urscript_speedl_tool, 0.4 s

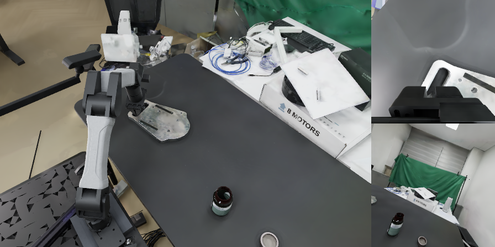R -217 849 777, -3 96 29, 99 6 -10, 0. Camera 862, 0 76 65, 100 0 0

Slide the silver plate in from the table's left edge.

speedl(in_tool([-0.016, 0.009, -0.006, 0.01, -0.08, 0.04]), a=5)
rq_move(255)
